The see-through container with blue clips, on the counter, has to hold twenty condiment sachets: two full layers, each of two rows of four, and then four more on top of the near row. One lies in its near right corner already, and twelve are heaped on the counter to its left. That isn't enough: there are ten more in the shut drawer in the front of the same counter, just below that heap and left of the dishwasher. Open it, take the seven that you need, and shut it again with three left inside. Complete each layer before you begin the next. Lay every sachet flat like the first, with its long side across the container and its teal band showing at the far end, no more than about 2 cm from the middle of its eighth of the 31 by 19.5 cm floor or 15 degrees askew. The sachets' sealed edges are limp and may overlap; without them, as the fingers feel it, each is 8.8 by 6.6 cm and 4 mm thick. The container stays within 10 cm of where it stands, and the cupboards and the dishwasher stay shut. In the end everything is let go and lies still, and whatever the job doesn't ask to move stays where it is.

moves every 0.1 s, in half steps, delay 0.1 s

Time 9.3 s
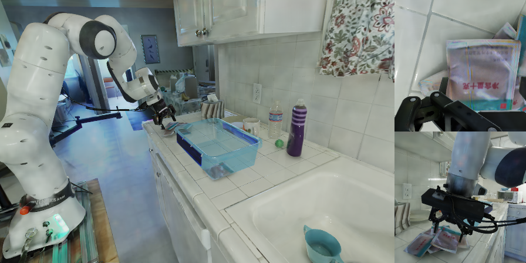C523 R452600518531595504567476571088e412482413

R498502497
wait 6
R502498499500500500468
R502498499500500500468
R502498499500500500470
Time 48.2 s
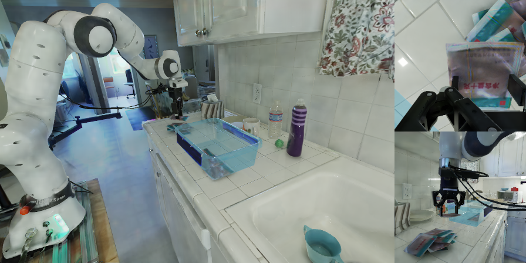C523 R468585508503600497517502599064e414481408

R484508491503498505490
R488506496505500507490
R490504500505502507490
R494500502505502504490
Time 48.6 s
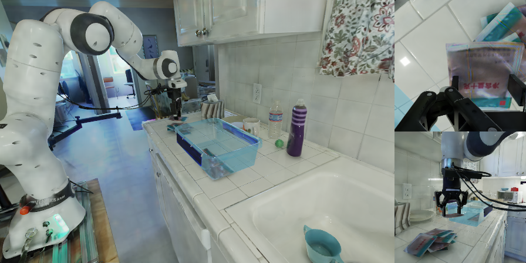C523 R466585506501600496515504599064e413480407

R497500502
R498500504
hold
hold
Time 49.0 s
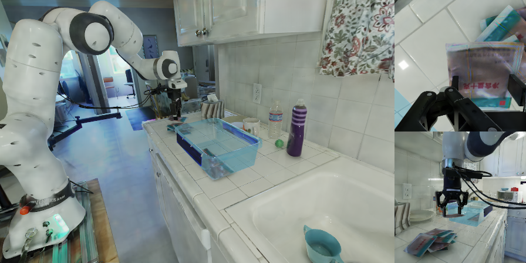C523 R465585506500600498516502599064e413479406

hold
hold
hold
R508488490502496499490
R514478478504490499490
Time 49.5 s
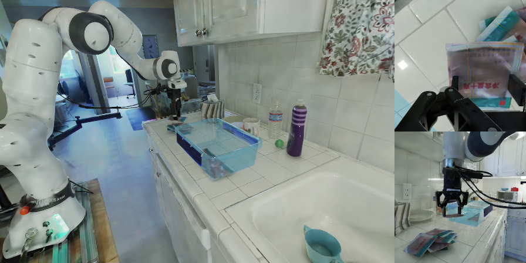C523 R465585506500600498516502599064e413479405

R532452448510480498490
R547430421515470497490
R552430406517470496490
R549440403515470494490
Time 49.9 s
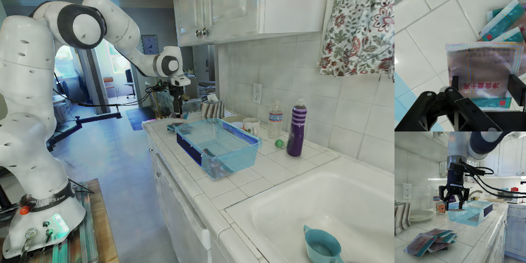C523 R471579500499600505506495600064e410475400

R541456408514472493490
R523474435510478493490
R524486437507478493490
R529492436510476493490
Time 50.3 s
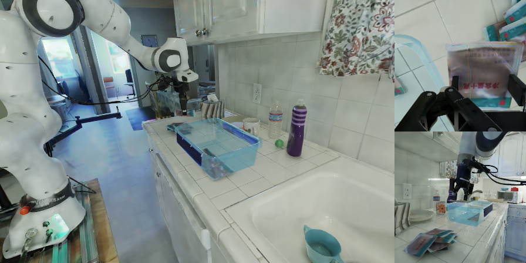C523 R478572487501599513493487599064e403469393

R536494429513474494490
R531494440510480493490
R534494437510480493490
R536494436509478492490
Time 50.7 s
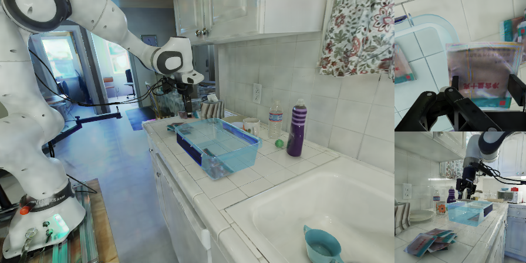C523 R484572477501598519482482597064e398467390

R542494430512476492490
R535494442509480492490
R536500439510480490490
R536506439510476490490
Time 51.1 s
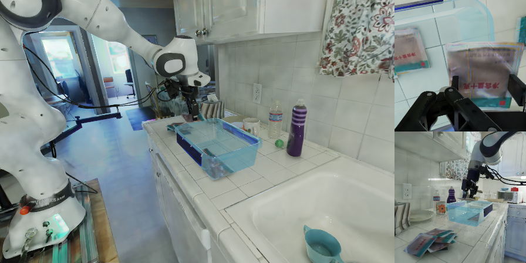C523 R490572466502597525472477593064e396466387

R538512432512474489490
R530510448509480492490
R514534468505486494490
R498556490502492496490
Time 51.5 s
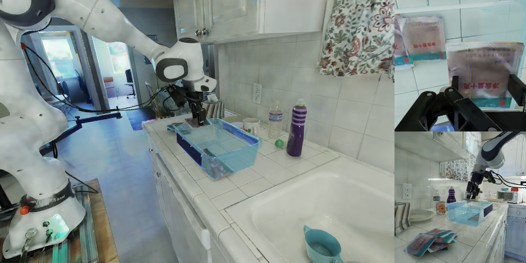C523 R495574456503595530462473588064e396466386

R487578499502494499490
R490564507
R486570519503494501490
R486570529
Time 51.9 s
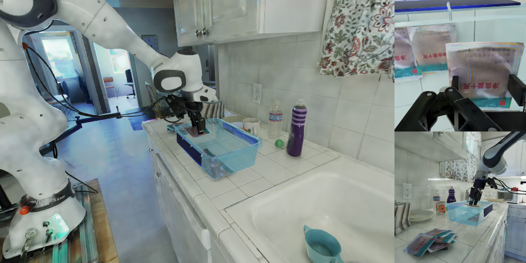C523 R493584452504595530460474588064e398466385

R485572535
R485570535
R492548530
R495540528
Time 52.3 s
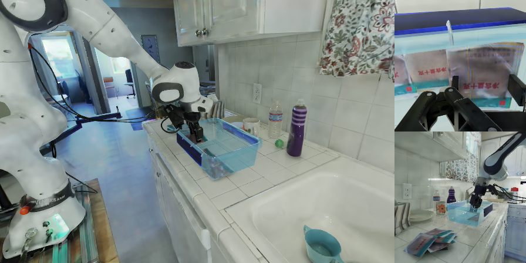C523 R490594454504595531460474588064e402468385

R498534526
R498532526
R500532524
R502530523
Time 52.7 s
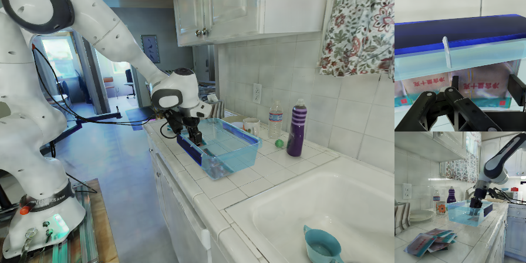C523 R489598455504595531460473587064e405469385

R502528523
R503526522
R502526520
R504524519
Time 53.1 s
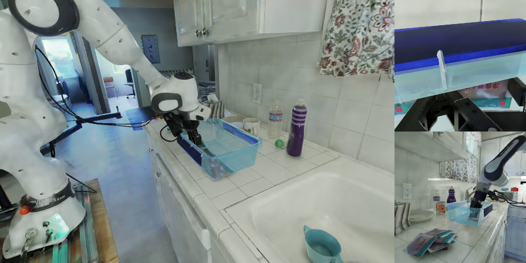C523 R488601456504595532460472587064e407470385

R504518517
R506514515
R506510515
R507508517
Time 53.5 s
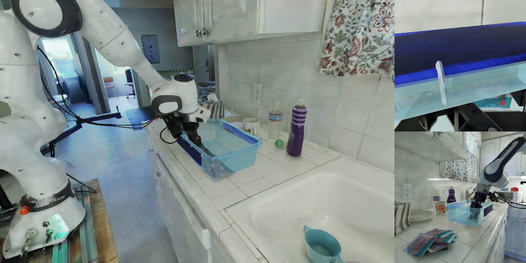C523 R488603456504595532460472587064e409471386

R507508517
R506508515
R507506514
R509502513
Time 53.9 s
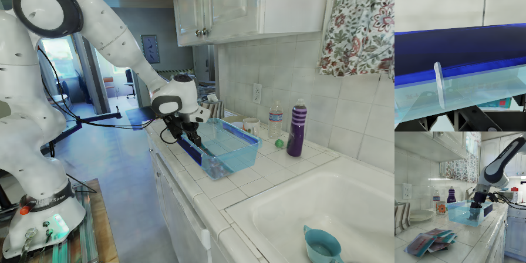C523 R488604457504595531458473587064e409471386

R510500510
R507498507
R502498503
hold
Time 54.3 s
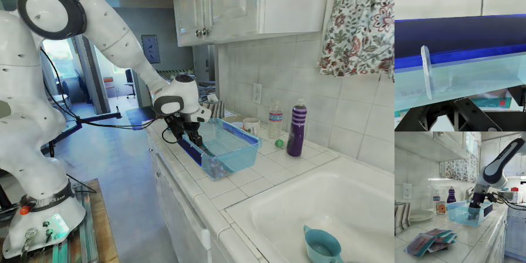C523 R489604458504595531458473587064e411472386

hold
R496498498
R496498498
R496498498
R496498498
R496498498
R496498498
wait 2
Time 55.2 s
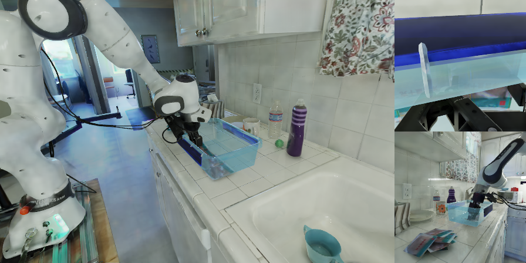C523 R489604459503595531458473587064e411472386

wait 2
R499498498500500500514
R499498498500500500507
R499498498500500500507
hold
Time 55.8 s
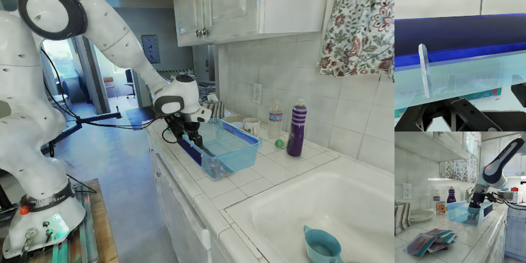C523 R489604459503595531458473587071e411472386

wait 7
R502484496
R506468491
R519426485
R529390482
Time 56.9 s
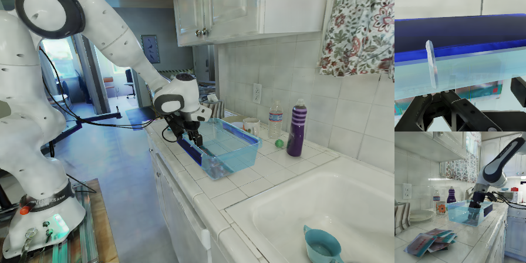C523 R489602457503595531458473587071e409471386

R539358485
R541342489
R528364509502488496517
R515392529501478494517
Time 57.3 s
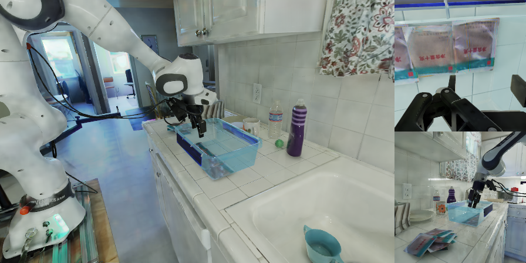C523 R494583454503595529459474587072e400467385

R501434540500464493514
R496464547498454490505
R494484548496446488500
R494494548496444488500
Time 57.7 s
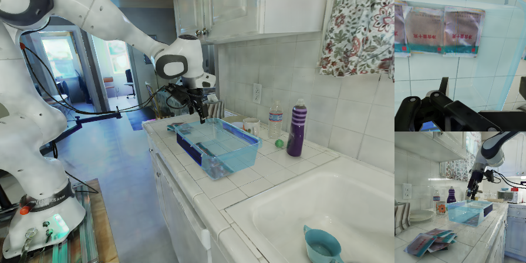C523 R494571458503596529445477580088e395466386

R495498549496442488500
R498502550496442488500
R499504552496442488500
R500506553498442490500
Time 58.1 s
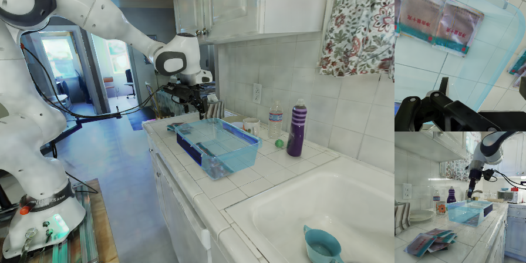C523 R490570464501597526424484563088e395466387

R500506553498440490500
R500506553499440491500
R502506555499440491500
R500504556500440490500
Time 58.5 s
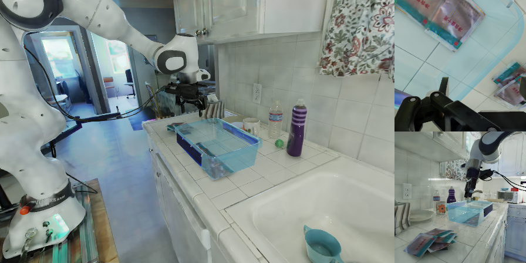C523 R488570470499597523409490540088e397467388

R501504558500440490500
R500504556499440491500
R500504556500440493500
R501504558500442493500
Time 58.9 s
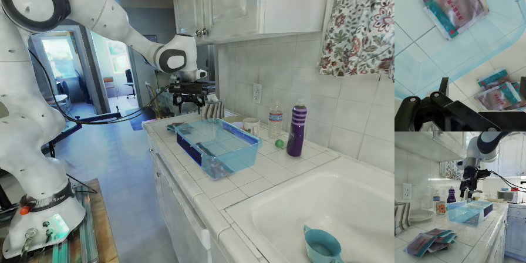C523 R485570475498598521401495513088e400468389

R501504558503442493500
R499506559503440493500
R499506559501440494500
R499508559501440494500
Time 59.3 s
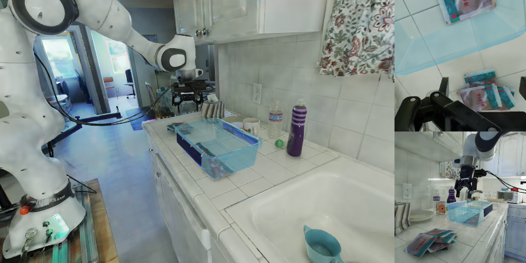C523 R483570481496598518401499485088e403469390

R500508560501440494500
R500512560504440495500
R503514561504440495500
R502516559505440497500
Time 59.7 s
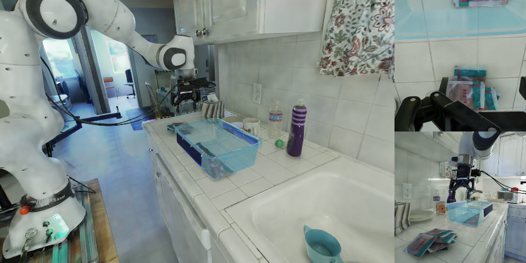C523 R480571487495599515409502458088e407471392

R502520559503440498500
R502522559503440498500
R503524561503440498500
R503526561506440498500
